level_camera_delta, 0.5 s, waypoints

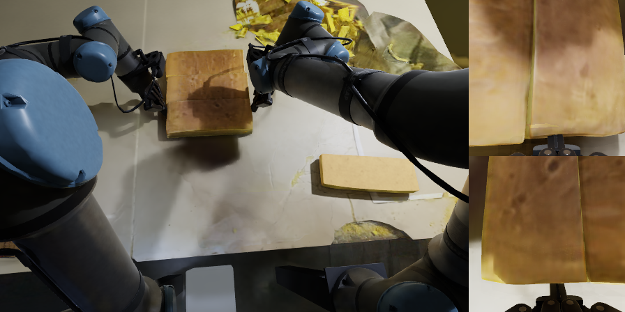R 87 719 443, -36 88 -32, -8 31 95, 0. L -194 721 425, 41 87 -26, 7 -32 -95, 0. Camera 744, 3 93 36, 100 -3 0

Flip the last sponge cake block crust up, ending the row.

R565450479503502501501 L526449480504501497499
